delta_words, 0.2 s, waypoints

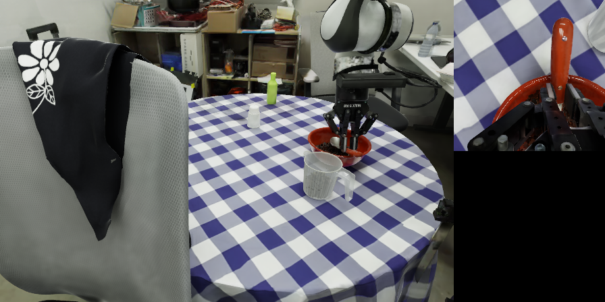R 300 391 642, -1 93 -38, -100 1 4, 17. Camera 462, -1 53 85, 100 1 0

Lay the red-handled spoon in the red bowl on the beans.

R left 4 down 5 away 4 tipaway 0 close 16
